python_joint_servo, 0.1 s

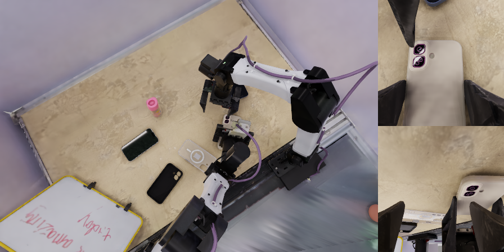R joints 18 116 85 -62 -7 63, 311 -151 50, -12 9 -99, -71 -70 2, 90. L joints -71 121 58 34 -22 -12, 217 -160 24, 61 -65 -46, -72 -69 1, 75. Camera 185 62 837, 17 -11 -98, -54 -84 0
right.servo_j([0.317, 2.030, 1.475, -1.087, -0.121, 1.099])
right.gripper.move(0.090)
left.servo_j([-1.241, 2.114, 1.017, 0.590, -0.386, -0.201])
left.gripper.move(0.075)

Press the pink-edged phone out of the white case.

right.servo_j([0.325, 1.992, 1.428, -1.071, -0.131, 1.109])
left.gripper.move(0.058)
